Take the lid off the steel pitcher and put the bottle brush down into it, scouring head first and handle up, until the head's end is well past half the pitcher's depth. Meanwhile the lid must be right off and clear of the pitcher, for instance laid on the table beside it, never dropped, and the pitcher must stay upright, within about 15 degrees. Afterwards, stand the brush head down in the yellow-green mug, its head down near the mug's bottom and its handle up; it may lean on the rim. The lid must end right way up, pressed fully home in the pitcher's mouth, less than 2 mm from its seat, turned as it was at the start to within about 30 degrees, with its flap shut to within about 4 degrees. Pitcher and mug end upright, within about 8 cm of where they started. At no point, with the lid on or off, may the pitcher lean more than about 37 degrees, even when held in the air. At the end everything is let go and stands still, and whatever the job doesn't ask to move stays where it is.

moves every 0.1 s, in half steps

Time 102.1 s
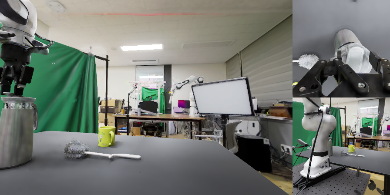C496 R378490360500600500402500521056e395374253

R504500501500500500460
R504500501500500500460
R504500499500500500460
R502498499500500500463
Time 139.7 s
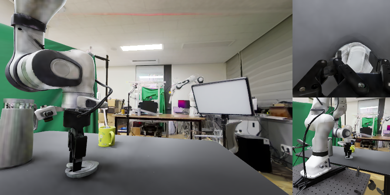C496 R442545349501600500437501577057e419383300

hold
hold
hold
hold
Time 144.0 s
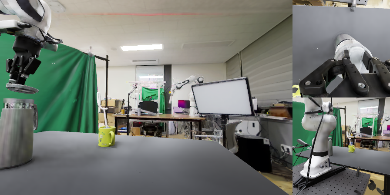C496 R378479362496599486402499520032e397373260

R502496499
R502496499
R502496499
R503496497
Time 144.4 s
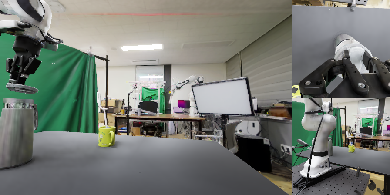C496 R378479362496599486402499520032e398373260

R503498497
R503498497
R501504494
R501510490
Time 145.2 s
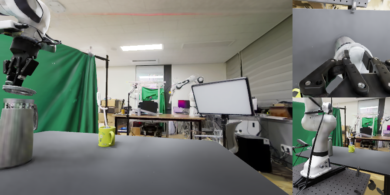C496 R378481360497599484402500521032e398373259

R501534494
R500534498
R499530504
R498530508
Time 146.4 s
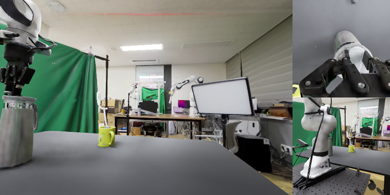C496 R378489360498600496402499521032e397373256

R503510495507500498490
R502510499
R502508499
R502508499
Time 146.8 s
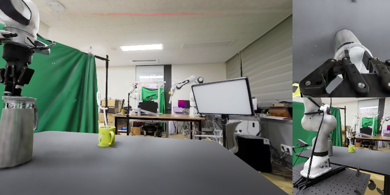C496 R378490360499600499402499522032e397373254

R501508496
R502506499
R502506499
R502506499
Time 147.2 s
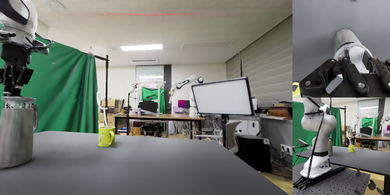C496 R378490360499600500402499521032e397374253

R502506499
R502506499
R502506499
R502504499
R502504499
R502504499
R500504498
R500504498
R500504500498498500514
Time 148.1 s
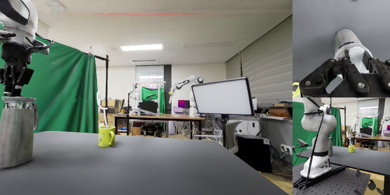C496 R378490360500600500402500521032e397374253

R500504500498498500510
R501490502498498500510
R502476507500498500505
R501468511
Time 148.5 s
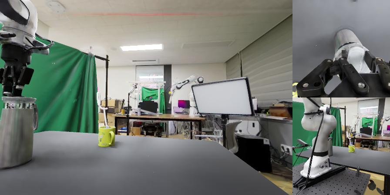C496 R378490360500600500402500522042e397374253

R501460513
R499460512
R499460510
R498464508
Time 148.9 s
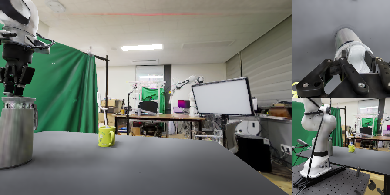C496 R378489360500600500402500522042e397374253

R499466506
R499468506
R499468506
R499470506
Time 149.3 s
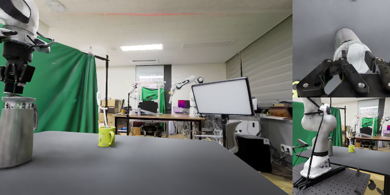C496 R378487361499600499402500522042e397374253

R501478504
R503490503
R504498501
R502504499
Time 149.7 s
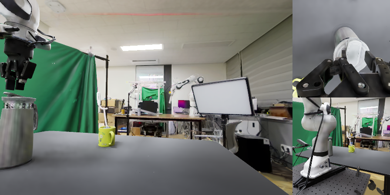C496 R378485361499600500402499521042e397374252

R500506498
R500506500
R498506500
R498506500
R498506500
R498506500
R498504500
R498504500
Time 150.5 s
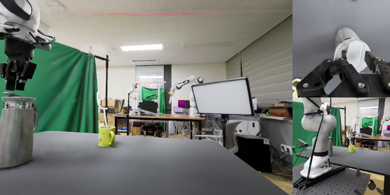C496 R378485361500600499402500521042e397374252

hold
hold
R500500502502502500460
R500500502502502500460
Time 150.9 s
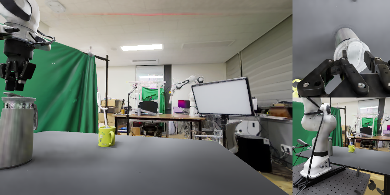C496 R378485361500600499402500520034e397374252

R500500502502502500462
R500500502502502499472
R500500502502502499482
R500500502502502499491
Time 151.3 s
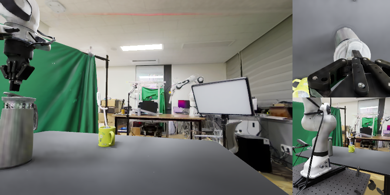C496 R378485361500600499402500520001e397374252

hold
hold
hold
hold
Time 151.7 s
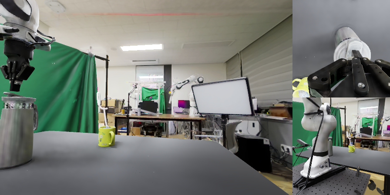C496 R378486361500600500402500521001e397374252

hold
hold
hold
R500502500
R500506500
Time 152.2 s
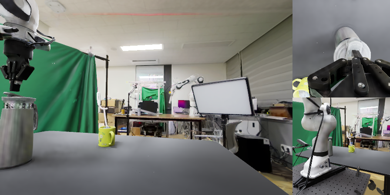C496 R378486361500600500402500521001e397374252

R500514500
R500520498
R500522500
R500524500
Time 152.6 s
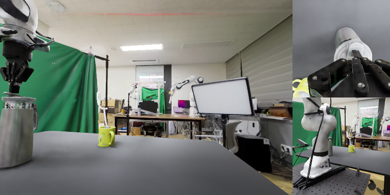C496 R378487361501600501402500521001e397374252

R500520502
R499518504
R499514504
R499512506
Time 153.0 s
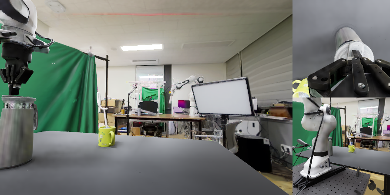C496 R378489361501600501402500521001e397374253

R499508506
R499506506
R499506506
R499506506
R499506506
R499504506
R499504504
R499504504
R499504504
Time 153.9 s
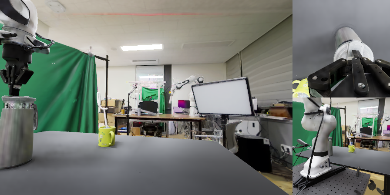C496 R378489361500600501402500521001e397374254

R500504502
R500504500
R502504499
R503504497
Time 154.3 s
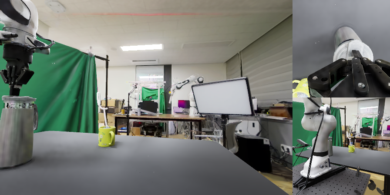C496 R378489362500600501402500521001e397373255

R503504497
R501496496498500500540
R501488496498500500540
R502458499498500500540
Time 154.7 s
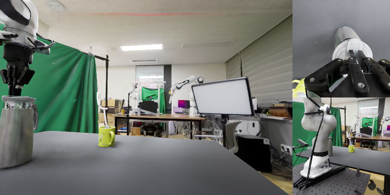C496 R378489362500600501402500521018e397373255

R505428503498500500540
R506392508498500500540
R510366511500500500540
R511374507500500500540
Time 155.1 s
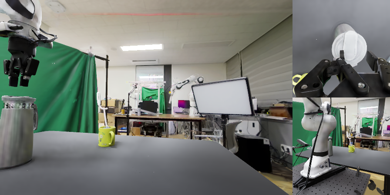C496 R378479365500600500402500521053e397374254

R512392501500500500539
R510428492500498500530
R510454486498498500521
R509470482498498500512
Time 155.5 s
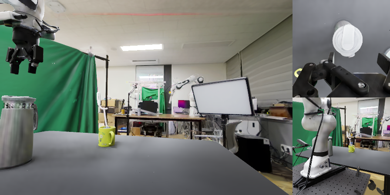C496 R378470367500600501402500522086e397374252

R507476481
R507476481
R507476481
R506478485
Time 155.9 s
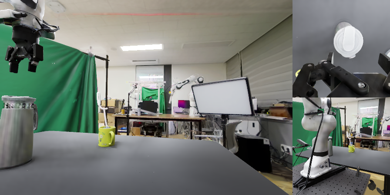C496 R379469366500600500402500522087e397374251

R505482489
R502490492
R499498496
R499504498
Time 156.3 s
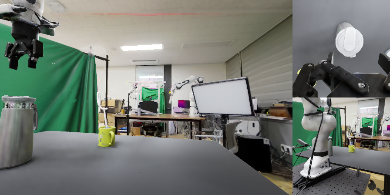C496 R379467365501600500402501521087e397374249

R498508500
R498508500
R498508500
R498506500
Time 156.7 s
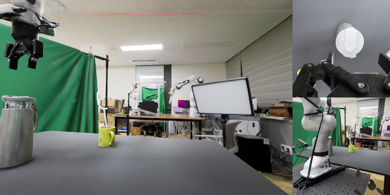C496 R379467365501600500402501521087e397374249

R498504501
R495502503
R495502503
R497502503
R497502503
R499502504
R499502504
R497500503
R497500505
R497500503
R497500503
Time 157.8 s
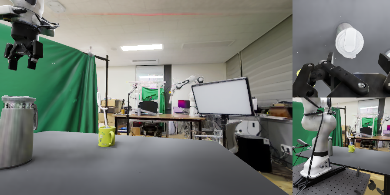C496 R379468365500600500402500521087e397374249

hold
hold
hold
hold
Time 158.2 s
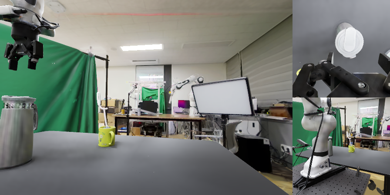C496 R379468365500600500402500521087e397374249

hold
hold
hold
hold
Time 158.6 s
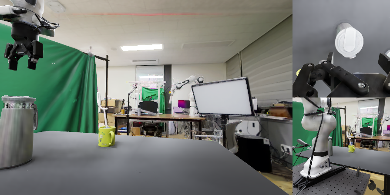C496 R379468365500600500402500521087e397374249

hold
hold
hold
hold
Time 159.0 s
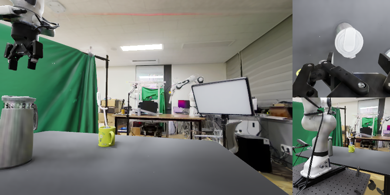C496 R379468365500600500402500521087e397374249

done
